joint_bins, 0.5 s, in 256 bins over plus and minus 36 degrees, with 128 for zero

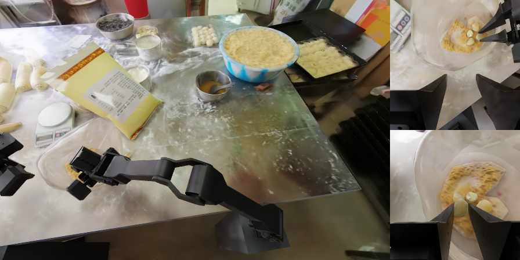R joints 67 140 105 -6 0 15, 253 138 44, 30 70 -65, 82 -54 -19, 18. L joints -40 85 76 -69 0 0, 228 258 170, 16 -14 -98, -64 -77 0, 46. Camera -17 -216 664, 54 -8 -84, -14 -99 0

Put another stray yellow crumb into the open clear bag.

128 127 125 130 128 128 21 128 128 128 128 128 128 135
